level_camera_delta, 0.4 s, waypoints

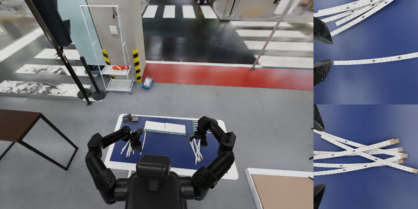R 357 1248 579, 0 100 0, -100 0 -4, 95. L -203 1267 496, -2 100 -7, 96 0 -28, 32. Camera 1308, -1 76 65, 100 2 0

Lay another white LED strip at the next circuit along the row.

R500500500500500500499 L343495510508526497509
